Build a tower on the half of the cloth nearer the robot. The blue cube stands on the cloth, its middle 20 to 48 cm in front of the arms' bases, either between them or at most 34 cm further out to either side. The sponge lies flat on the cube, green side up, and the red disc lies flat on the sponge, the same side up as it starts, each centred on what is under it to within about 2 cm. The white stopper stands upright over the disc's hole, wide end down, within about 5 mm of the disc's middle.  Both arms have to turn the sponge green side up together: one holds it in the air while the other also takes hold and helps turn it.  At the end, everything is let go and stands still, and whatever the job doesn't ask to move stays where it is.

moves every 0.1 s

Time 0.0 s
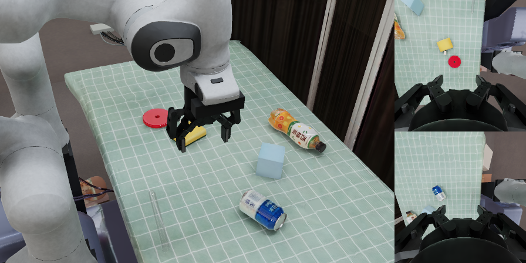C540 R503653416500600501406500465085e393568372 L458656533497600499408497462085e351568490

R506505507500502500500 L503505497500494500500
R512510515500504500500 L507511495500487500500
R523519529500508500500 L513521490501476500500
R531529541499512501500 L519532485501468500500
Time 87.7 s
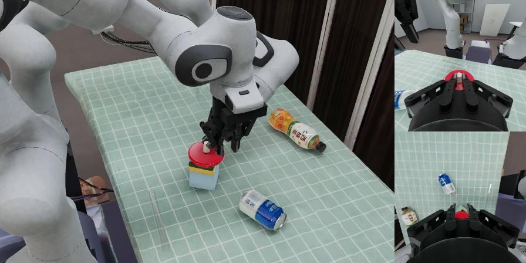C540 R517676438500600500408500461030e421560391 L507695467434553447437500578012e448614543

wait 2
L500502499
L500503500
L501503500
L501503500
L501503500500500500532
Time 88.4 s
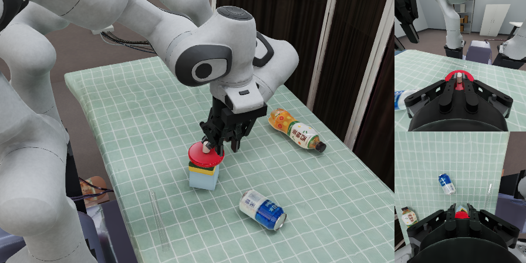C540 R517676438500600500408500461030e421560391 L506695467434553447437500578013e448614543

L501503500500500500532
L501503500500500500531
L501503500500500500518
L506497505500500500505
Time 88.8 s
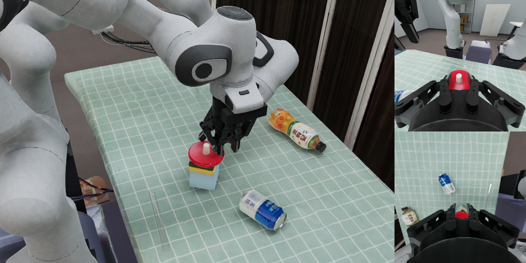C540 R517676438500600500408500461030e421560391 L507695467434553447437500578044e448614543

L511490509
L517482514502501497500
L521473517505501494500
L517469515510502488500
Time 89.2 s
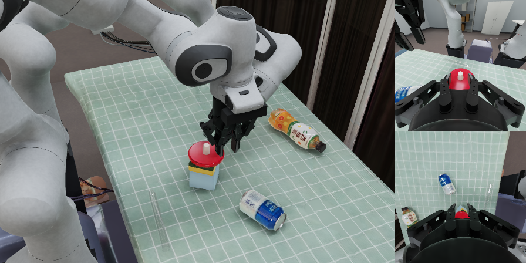C540 R517676438500600500408500461030e421560391 L511692469437555446436501577044e447612543

L511469513516502482500
L506470511521502477500
L500473510525502474500
L494478510525502475500e456425476
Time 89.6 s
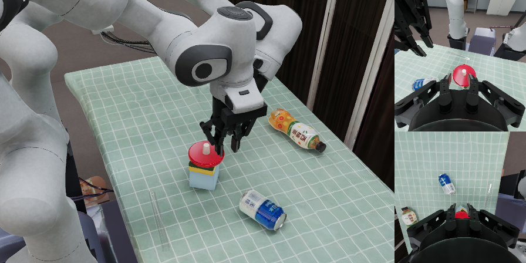C540 R517676438500600500408500461030e421560391 L516684469449572454435503576044e443602541

L491482512523502477500e456431473
L491488513520502482500
L492492514516502486500
L495497512511502491500
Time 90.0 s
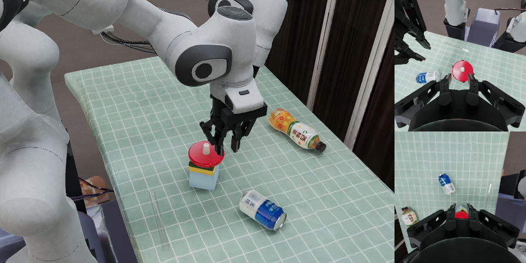C540 R517676438500600500408500461030e421560391 L514678470465589470437502577044e432585534

L497500510507501495500
L499502508504501497500
L500502506502501498500
L501501505
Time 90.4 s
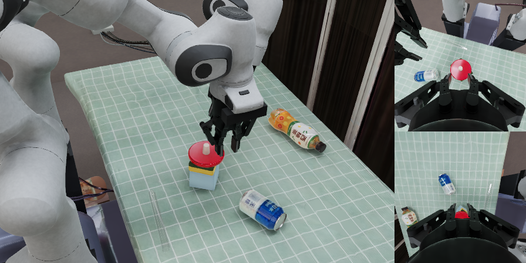C540 R517676438500600500408500461030e421560391 L514678472467590473437500577044e429582533

L501500504
L501498503
L500498501
hold
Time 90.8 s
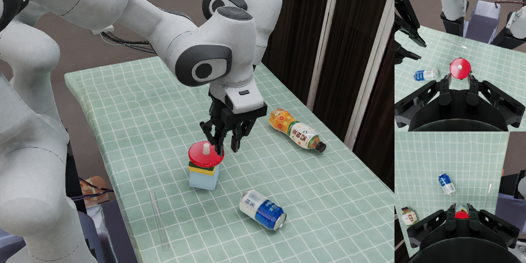C540 R517676438500600500408500461030e421560391 L514678472468591474437501578044e429582533

hold
hold
hold
hold
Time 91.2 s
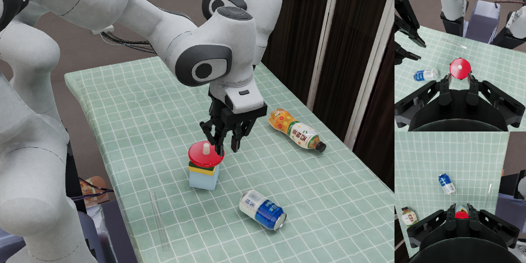C540 R517676438500600500408500461030e421560391 L514678472468591474437501578044e429582533

hold
hold
hold
hold
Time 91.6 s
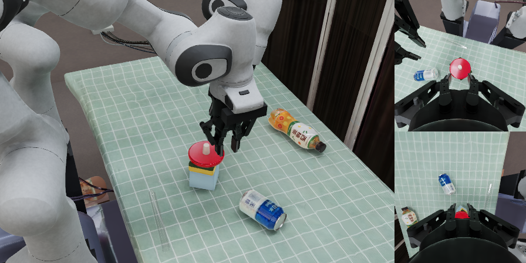C540 R517676438500600500408500461030e421560391 L514678472468591474437501578044e429582533

hold
hold
hold
hold
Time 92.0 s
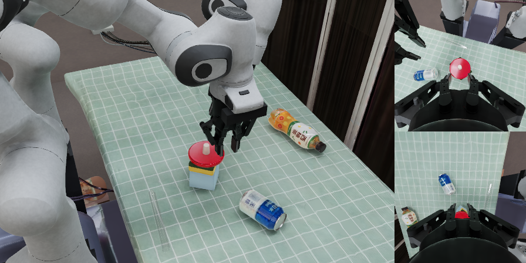C540 R517676438500600500408500461030e421560391 L514678472468591474437500578044e429582533

done
